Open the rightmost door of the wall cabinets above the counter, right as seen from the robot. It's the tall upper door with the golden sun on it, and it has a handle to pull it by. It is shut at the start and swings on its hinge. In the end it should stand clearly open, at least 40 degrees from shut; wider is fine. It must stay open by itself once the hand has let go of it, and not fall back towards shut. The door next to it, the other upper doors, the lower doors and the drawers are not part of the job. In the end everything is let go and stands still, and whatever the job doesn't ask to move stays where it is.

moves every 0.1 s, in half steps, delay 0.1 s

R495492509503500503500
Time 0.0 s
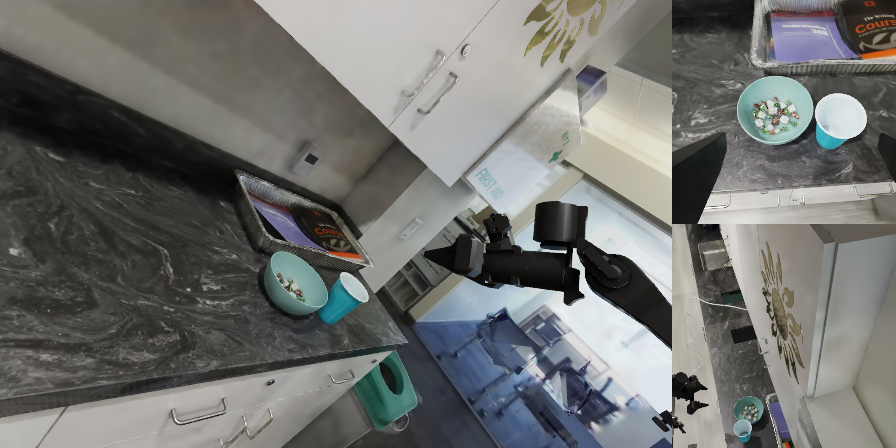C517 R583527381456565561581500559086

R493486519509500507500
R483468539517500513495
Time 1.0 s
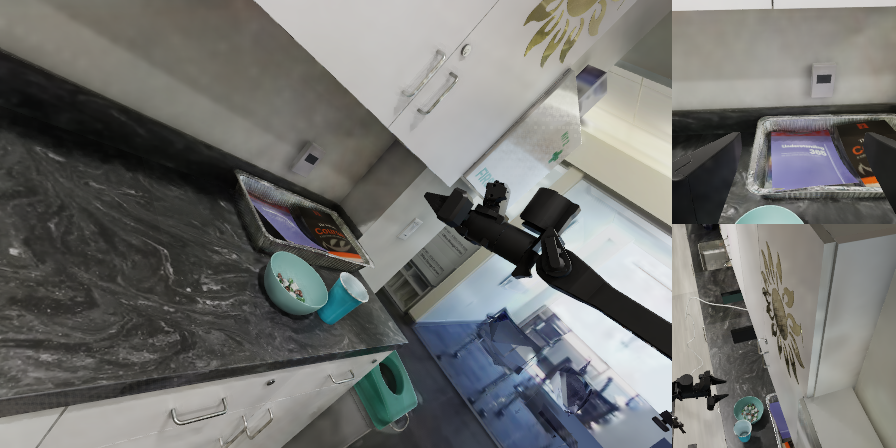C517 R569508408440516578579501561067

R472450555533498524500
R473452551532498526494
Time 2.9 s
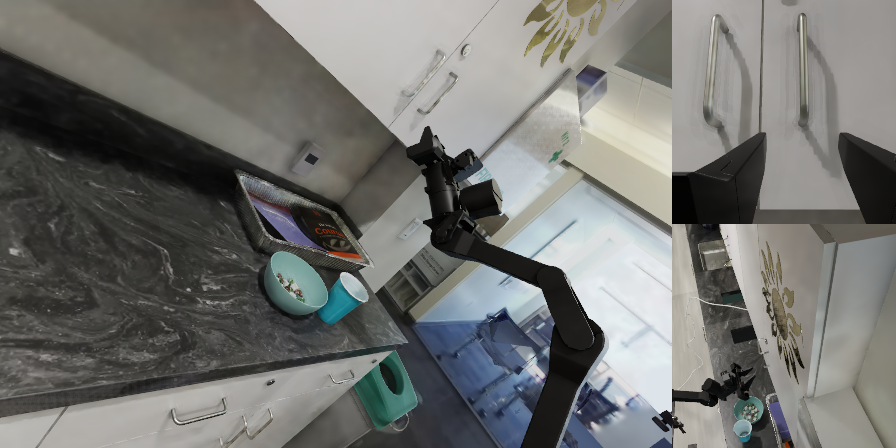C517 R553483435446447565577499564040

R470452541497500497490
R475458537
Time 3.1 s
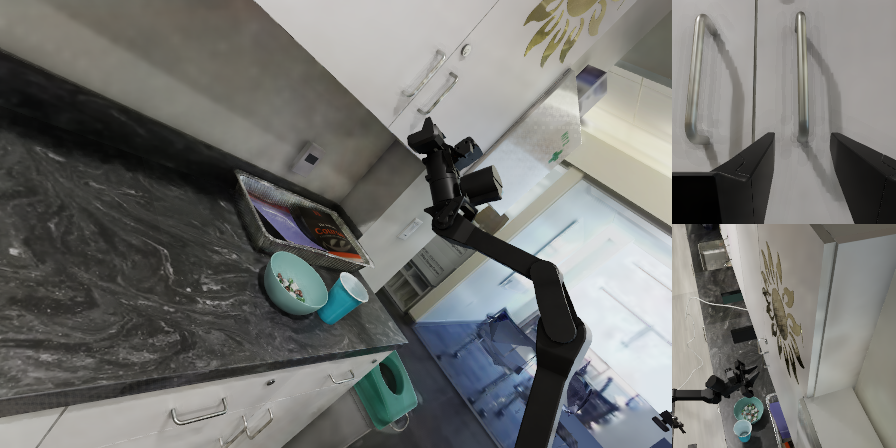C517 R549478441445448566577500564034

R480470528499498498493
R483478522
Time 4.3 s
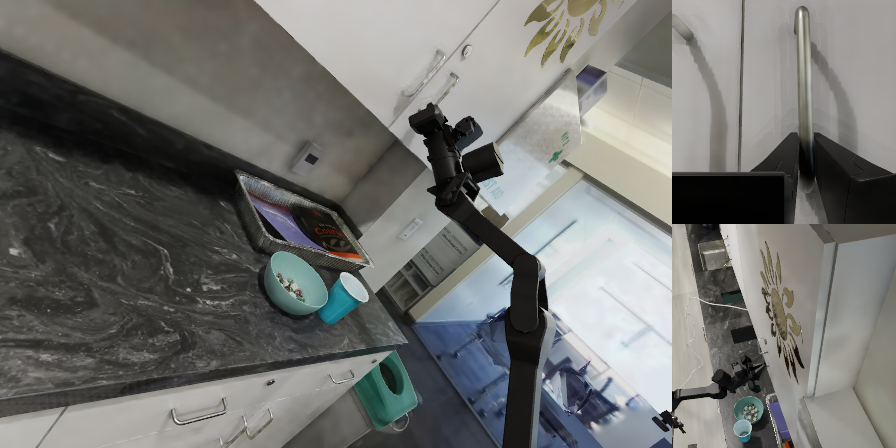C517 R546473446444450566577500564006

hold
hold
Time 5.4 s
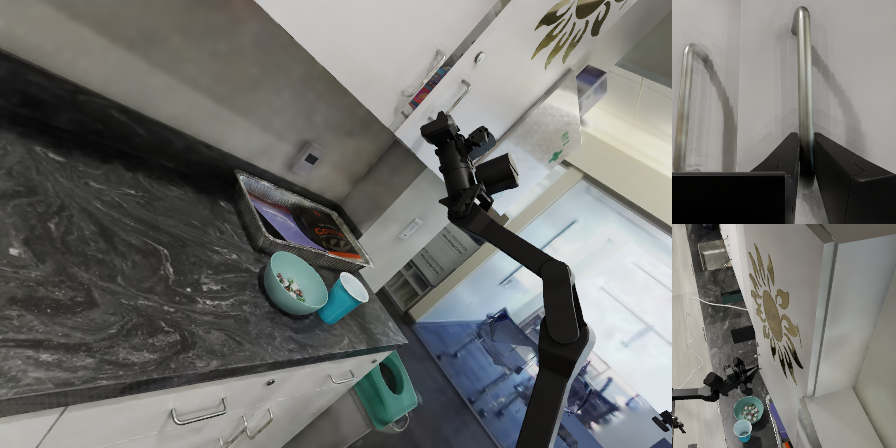C517 R552473439444450566576500565006

R514500485500498500495
R516498488
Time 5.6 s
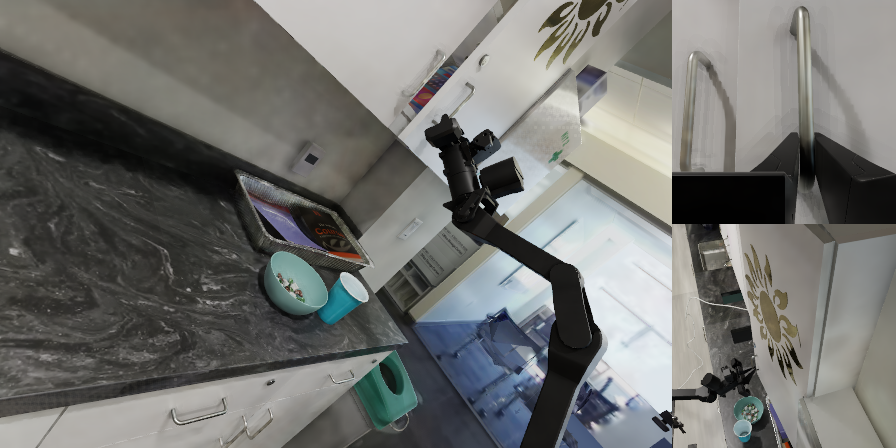C517 R555473437444450566576500565006

R521500485
R524502482
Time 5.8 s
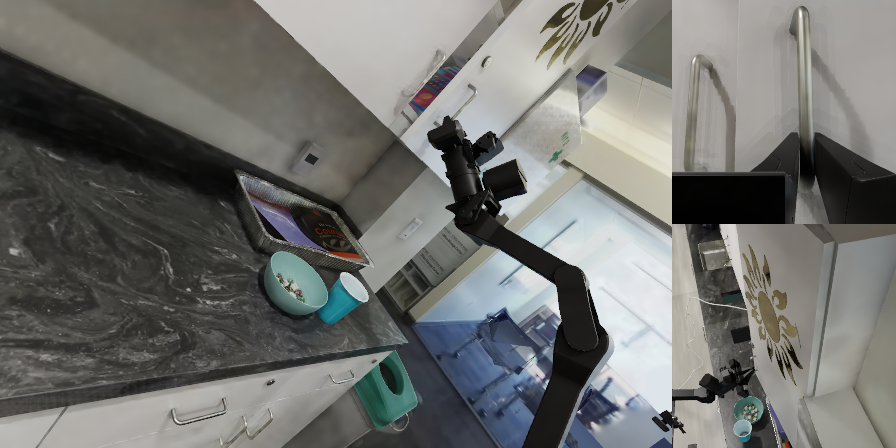C517 R556473436443451566576500565006

R524500482
R526500482
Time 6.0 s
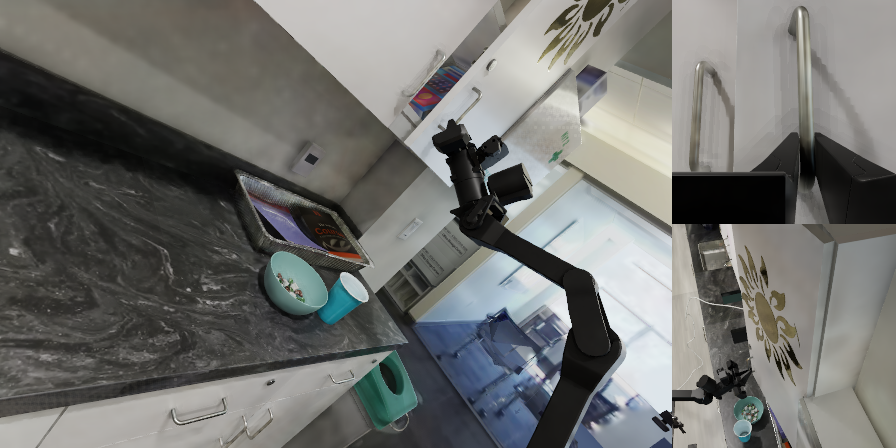C517 R558473434443450566576501565005

R526500482
R526500482
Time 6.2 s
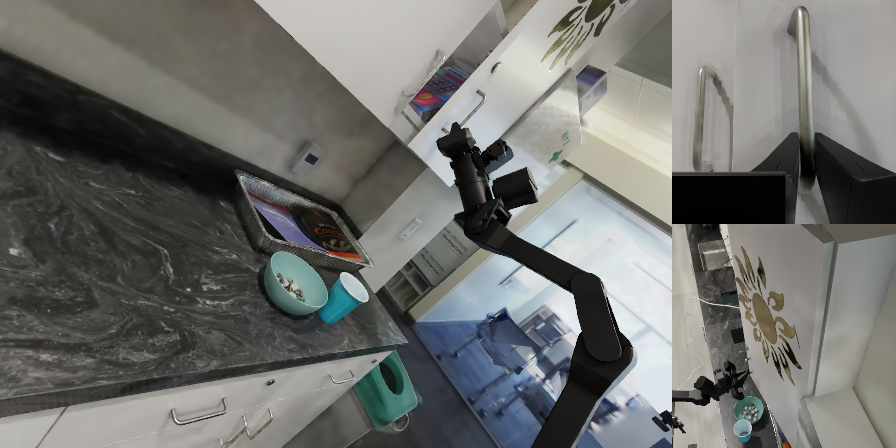C517 R561473432443451566575501566005

R516498488
R518500488
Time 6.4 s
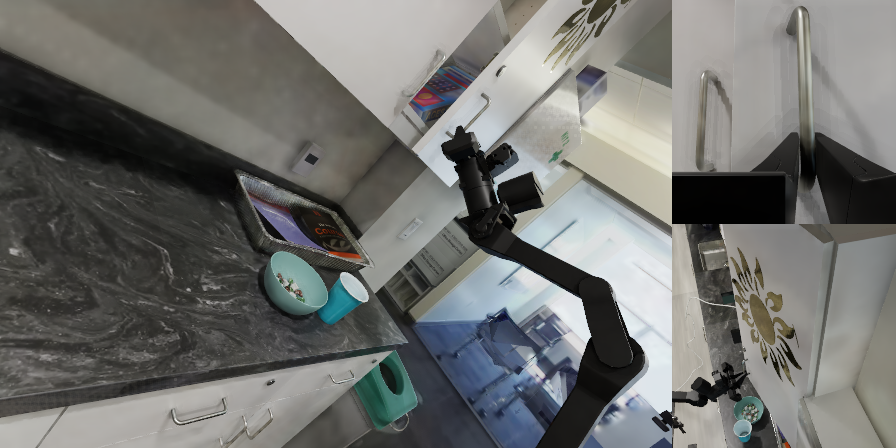C517 R563473431443451566575501566005

R522500487
R527498485502502501495
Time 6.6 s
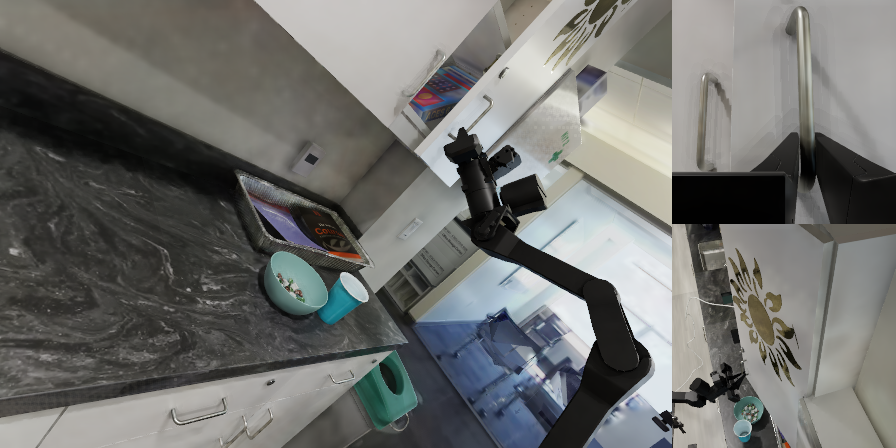C517 R565473430443450566576501566006

R527500485
R528498483
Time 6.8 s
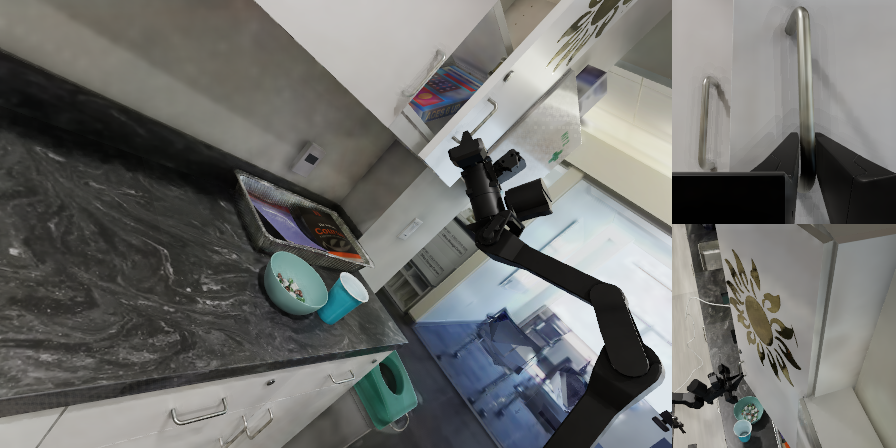C517 R568473428444450566576501565006

R527500485500502500495
R527500485
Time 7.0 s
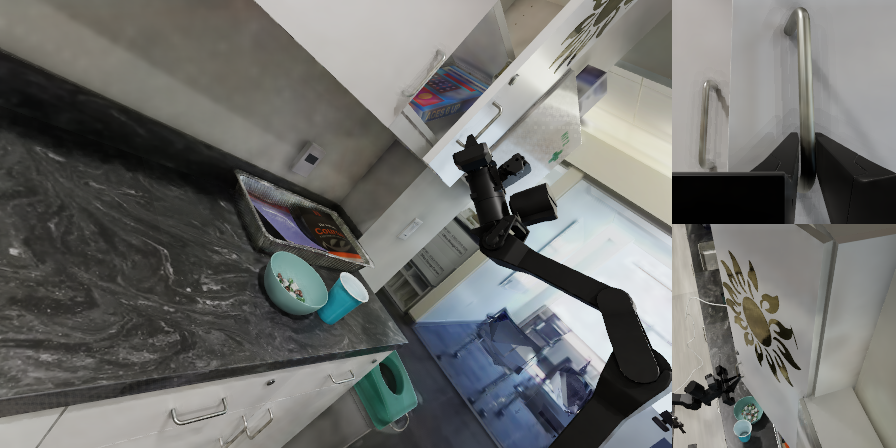C517 R570473427444450566576501565006

R518498488
R519498491500502500495
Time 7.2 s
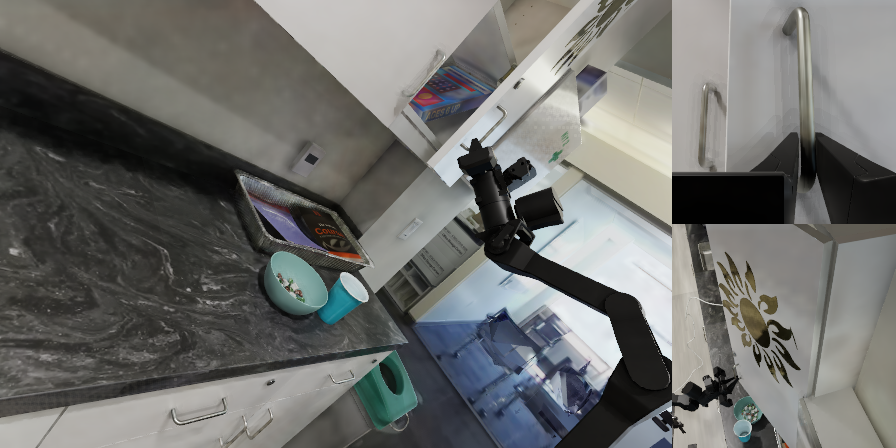C517 R572473425444450566576501565006

R524498488
R528500487502504501495
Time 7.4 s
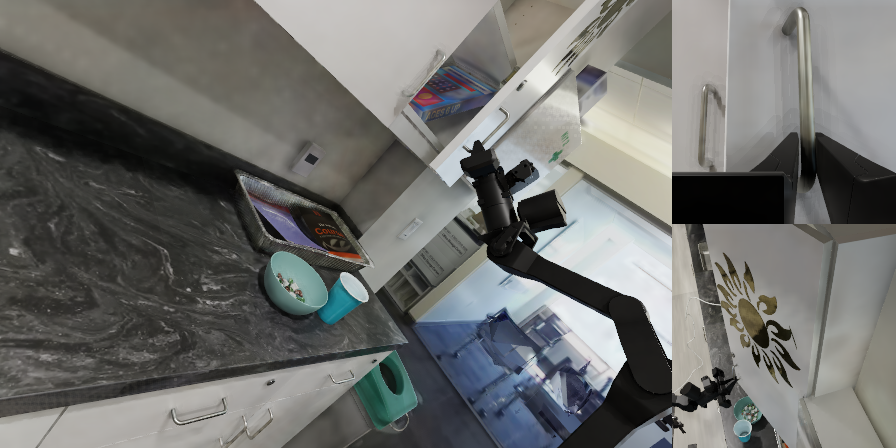C517 R574473424444450567577501564006

R530498488
R528500487500504500495
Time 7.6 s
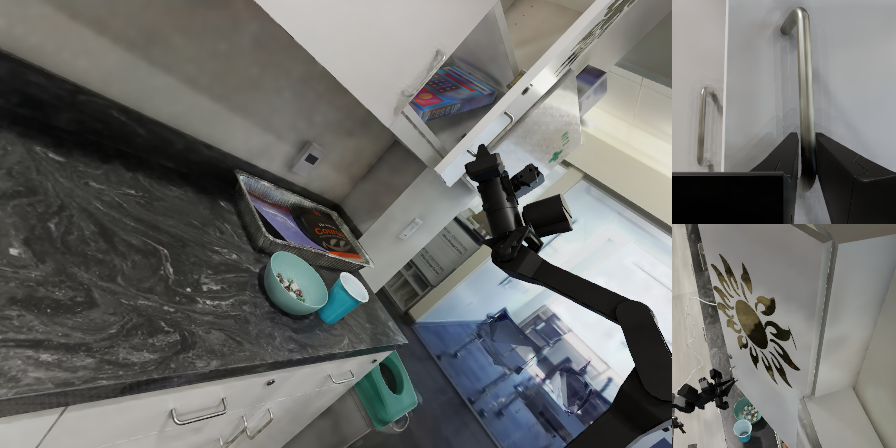C517 R577473423445450567577501564006

R528498487
R530498488
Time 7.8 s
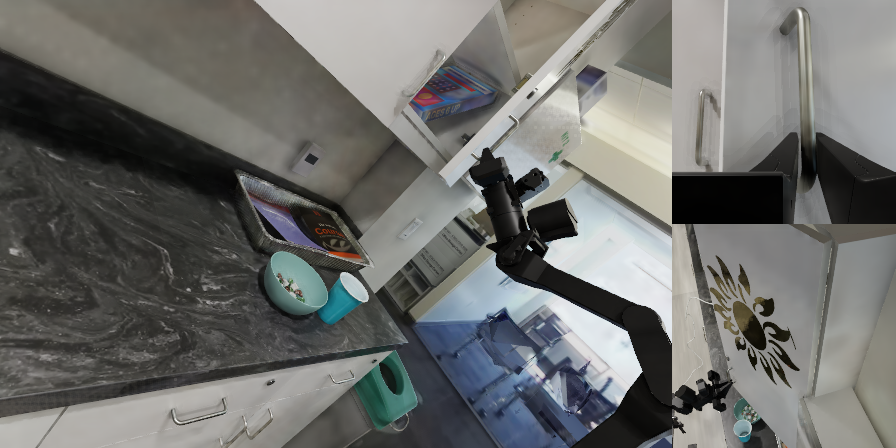C517 R580473421446450568578501563006

R519498491
R521496491502504501514
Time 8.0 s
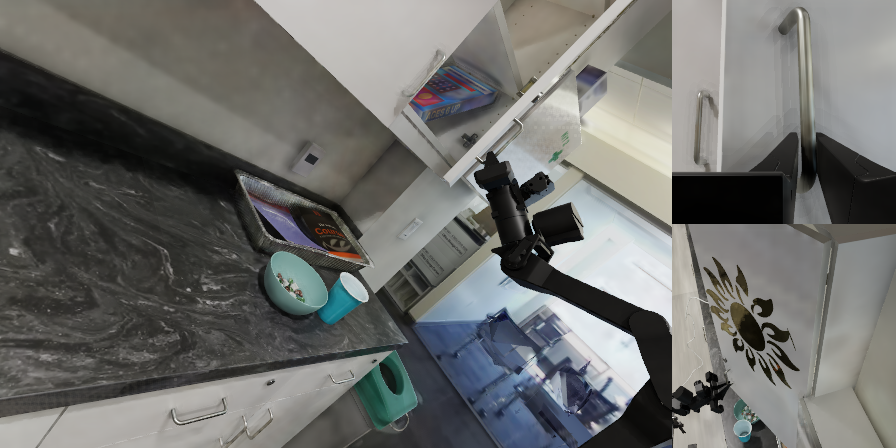C517 R582473421446450568578501563007

R527498493502506501506
R532500490502506501505
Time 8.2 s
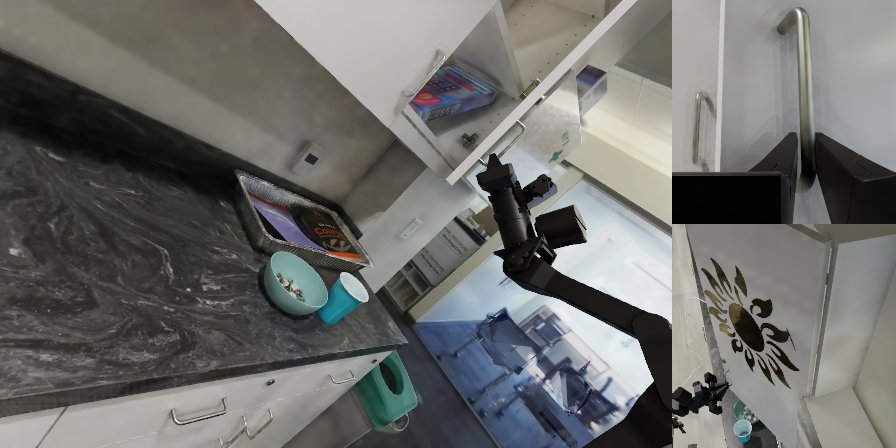C517 R585473420448449569579501561019

R530500490500504500493
R529500492
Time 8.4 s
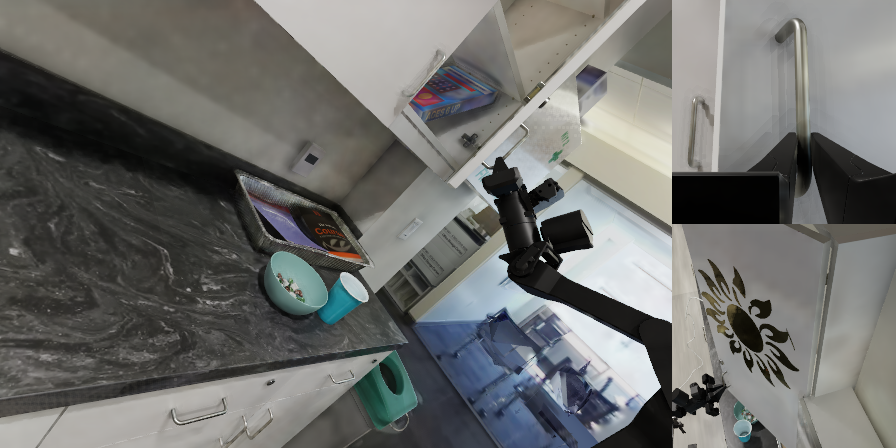C517 R588473419449449569580500560012

R527502491500504500500
R529502492
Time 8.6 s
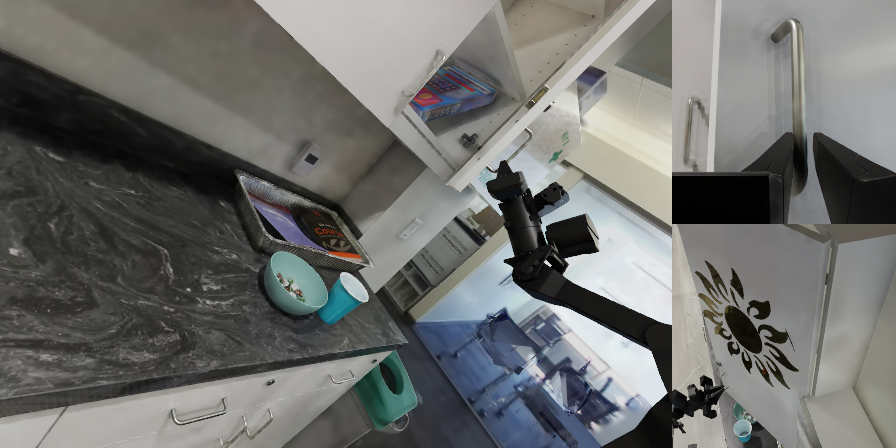C517 R590472418449449569580500559012

R520500495
R521500498500504500500
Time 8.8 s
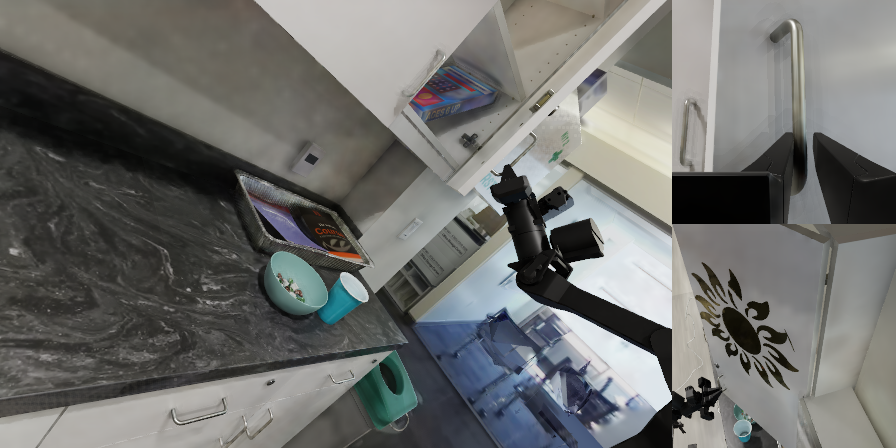C517 R593472417450449570581500558012

R526502495500506500500
R529502493500506500500
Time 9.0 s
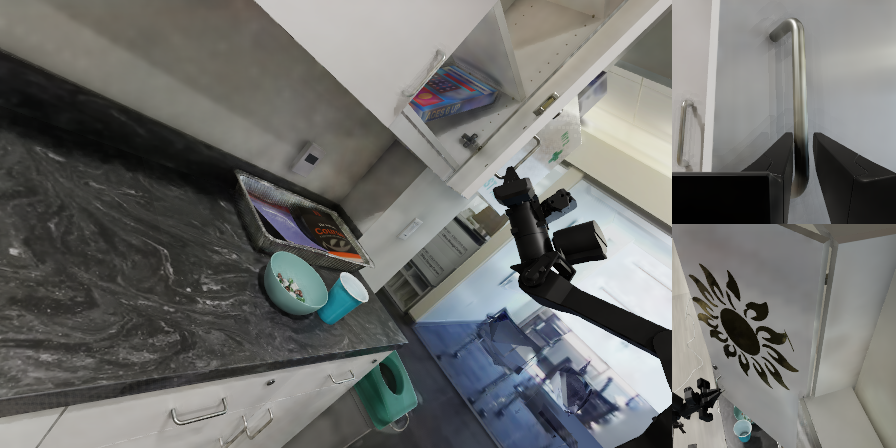C517 R595472417451449571582500558012

R530502496500506500500
R530502496
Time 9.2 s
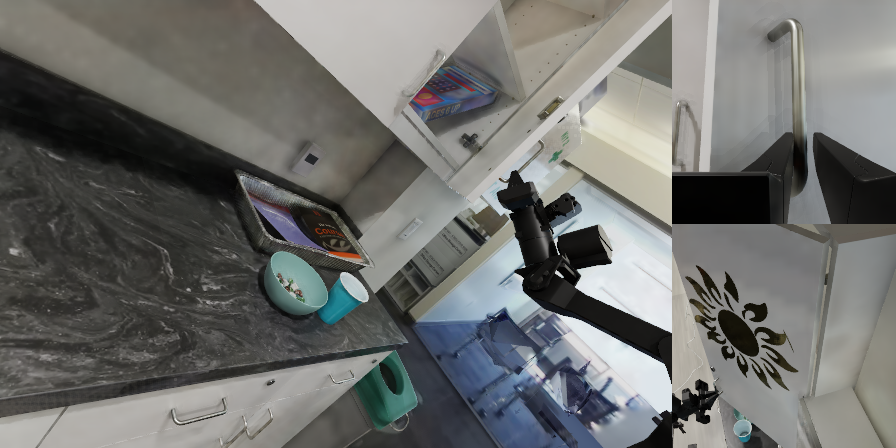C517 R598472416452449571583500556012

R530502496498504499500
R530502496498506499500
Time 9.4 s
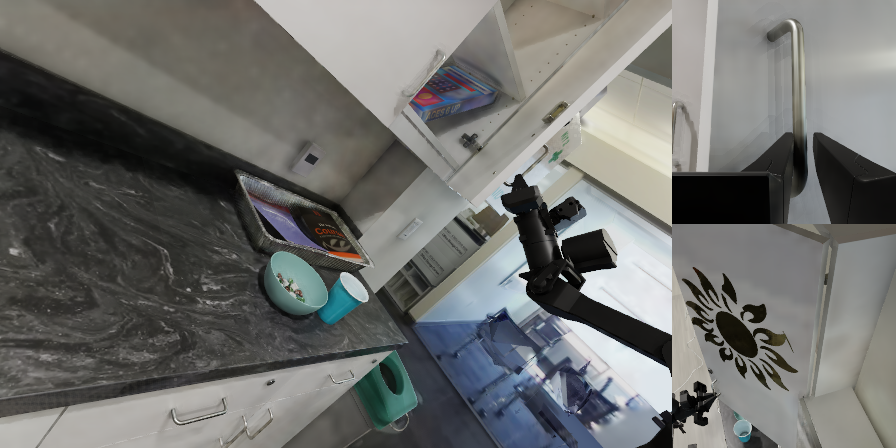C517 R601472415453449572584500555012

R521502498
R521502498500504500500
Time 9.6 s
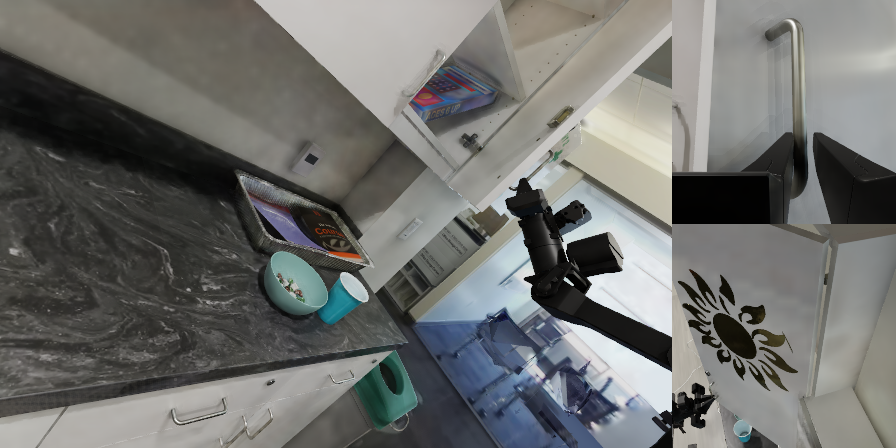C517 R604472415454449573585500553012

R528500497500506500500
R532500496500506500500
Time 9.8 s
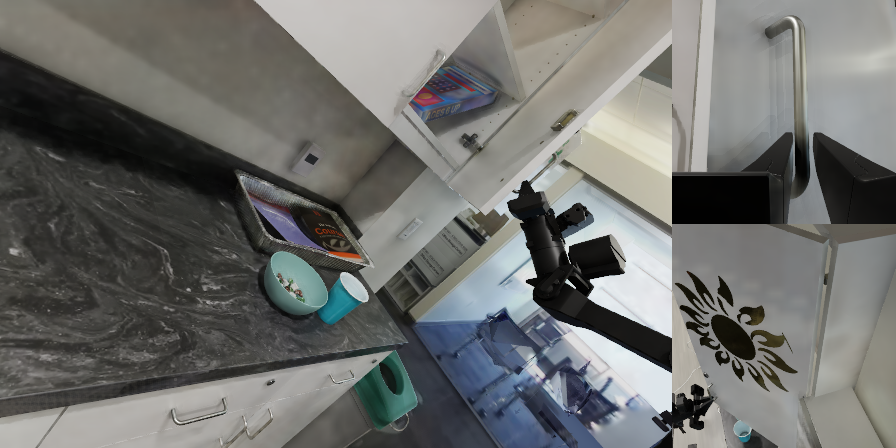C517 R606472415455449574586500552012

R530502498500506500500
R530502498500506500500
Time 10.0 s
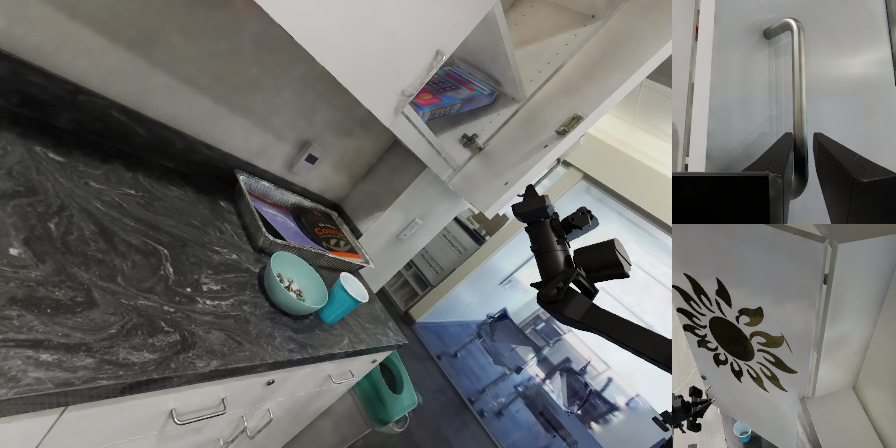C517 R609472414457449574586500550012

R530500498500506500500
R529502500499506502500
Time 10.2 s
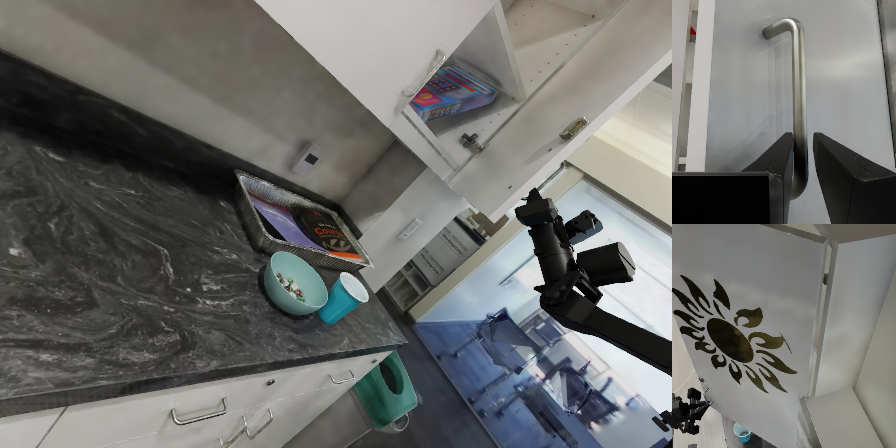C517 R611472414458449575587500549012

R523502500
R518502501500504500500
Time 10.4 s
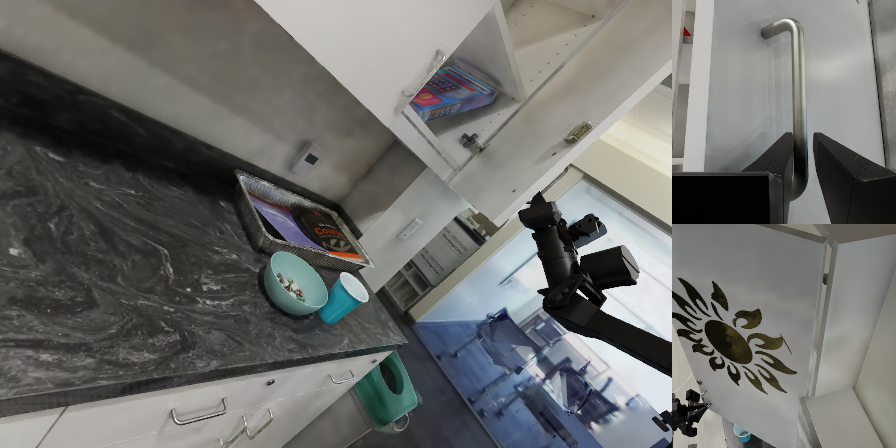C517 R614472414460449576588500547012

R520502501500506500500
R518502501
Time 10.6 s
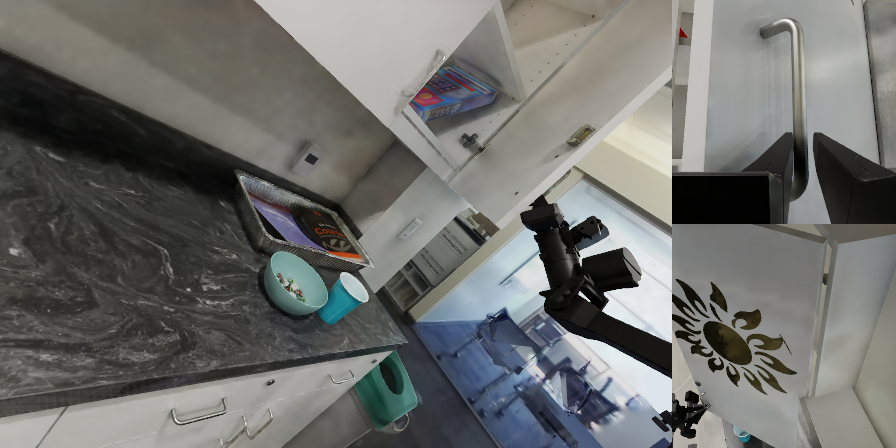C517 R616472414460449576589500546012

R518504503498504499500
R518502503
